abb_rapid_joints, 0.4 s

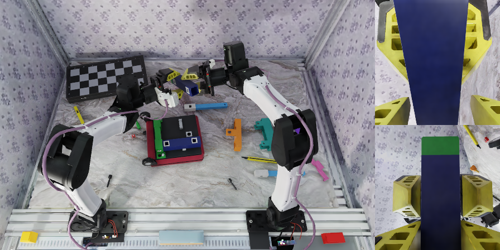R joints 20 111 94 -19 -70 82, 390 3 271, -5 98 -21, -44 -21 -88, 30. L joints -23 97 56 39 39 62, 409 27 253, 49 -87 -4, -44 -20 -88, 53. Camera -170 -2 953, 50 0 -86, 0 -100 0
T_ROB_R: MoveAbsJ [19.6,110.8,93.9,-19.4,-69.9,81.8], vmax, fine, tool0;
T_ROB_R: g_MoveTo 30.3;
T_ROB_L: MoveAbsJ [-23.1,97.3,56.5,38.8,39.2,62.4], vmax, fine, tool0;
T_ROB_L: g_MoveTo 52.8;

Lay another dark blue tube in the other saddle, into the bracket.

T_ROB_R: g_MoveTo 17.5;
T_ROB_L: MoveAbsJ [-23.1,97.3,56.6,38.4,39.2,62.2], vmax, fine, tool0;
T_ROB_L: g_MoveTo 17.0;
